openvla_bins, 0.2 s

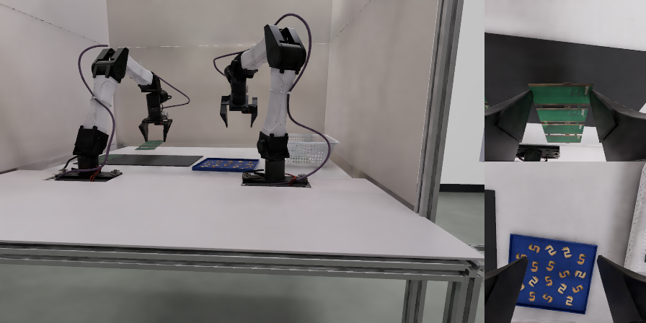R -13 -157 1190, 1 62 79, 100 2 -2, 94. L -395 -104 1321, 0 91 41, 100 -1 3, 79. Camera 226, 0 -98 -18

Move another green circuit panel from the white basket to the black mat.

151 128 132 125 130 129 254 107 134 134 124 133 130 101
